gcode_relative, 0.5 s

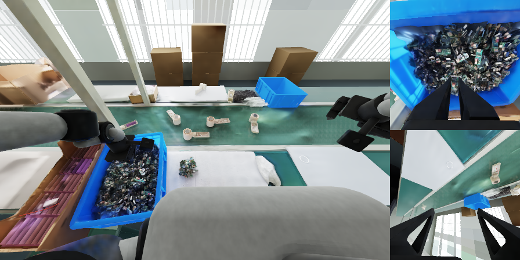R 337 -429 298, 42 -41 -81, 71 71 0, 89. L 301 312 139, -1 0 -100, -100 -7 1, 14. Base. Camera 64 61 553, 69 0 -72, 0 -100 0

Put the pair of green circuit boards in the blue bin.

T2 G91 G1 X1.4 Y2.5 Z-24.0 A-0.8 B0.3 C-0.1 S8.3
